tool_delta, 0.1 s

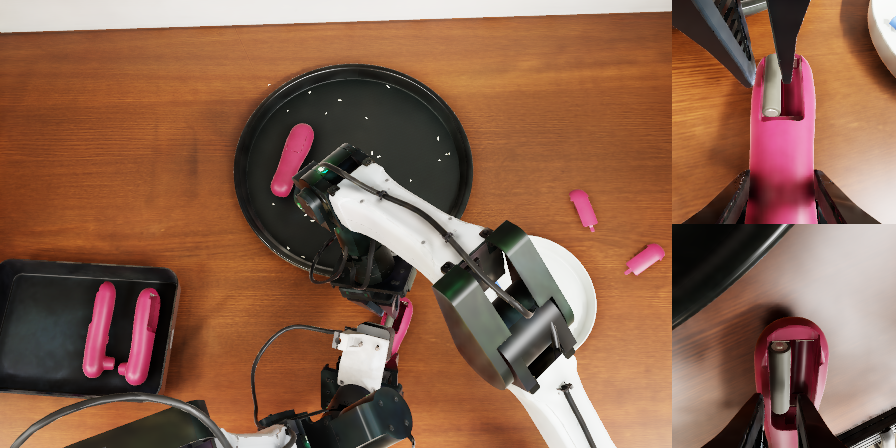R 42 884 229, 24 89 -38, 91 -34 -24, 17. L 34 893 161, 36 64 68, 93 -22 -28, 31. Camera 925, -3 93 37, 100 3 0

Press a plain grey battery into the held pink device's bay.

R502506497500499500493 L498501501500498501487
